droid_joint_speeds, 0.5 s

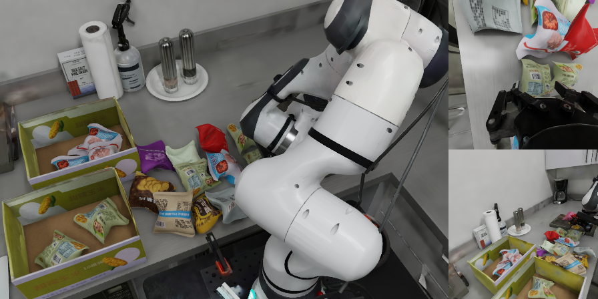R joints -64 44 31 -143 10 192 36, 433 -186 52, 32 16 -93, 94 2 33, 88. Camera -301 267 1103, 59 -25 -76, -40 -92 -1

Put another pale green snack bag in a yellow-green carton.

[0.05, 0.09, -0.04, 0.07, 0.00, 0.03, 0.00, 0.00]
